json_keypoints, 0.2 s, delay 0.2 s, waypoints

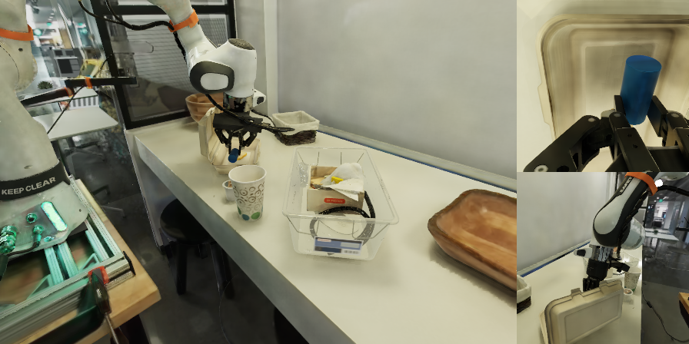R 521 2 60, 6 31 -95, -72 67 17, 29. Camera 28 -699 410, 57 68 -46, 75 -66 -5
{"arm": {"points": [514.1, -35.1, 173.8, 539.1, -14.7, 55.7, 503.8, 18.2, 64.1]}}

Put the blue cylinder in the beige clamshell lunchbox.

{"arm": {"points": [523.6, -32.5, 152.4, 544.8, -6.6, 35.6, 517.8, 18.8, 42.4]}}
